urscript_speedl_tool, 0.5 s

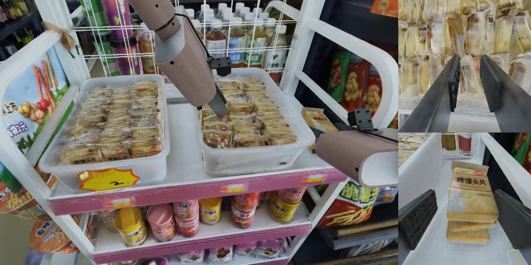R 259 293 347, -10 43 90, 99 0 10, 63. L 45 254 379, 48 86 19, 9 17 -98, 22. Camera 345, 0 65 76, 100 0 0

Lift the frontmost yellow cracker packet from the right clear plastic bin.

speedl(in_tool([0.000, 0.000, 0.000, 0.00, 0.00, 0.00]), a=5) # right
rq_move(59) # right
speedl(in_tool([-0.007, 0.015, 0.008, 0.00, 0.00, 0.00]), a=5) # left
rq_move(188) # left
